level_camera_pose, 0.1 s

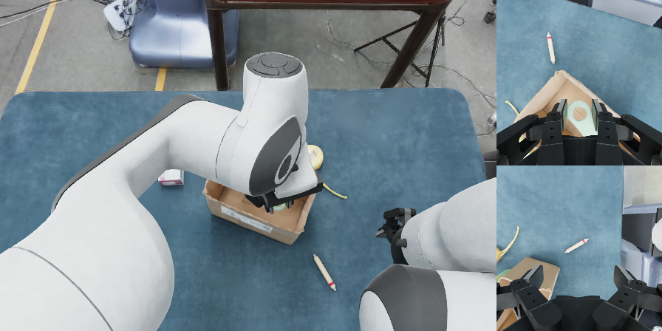R 235 571 64, -1 100 -1, -6 -1 -100, 85. L 68 639 187, 10 96 -25, -95 1 -31, 30. Camera 873, 1 92 39, 100 -1 0
R559643266499600499494499400085 L517660297510596475405501469030

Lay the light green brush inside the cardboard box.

L520661303507596472405498469000
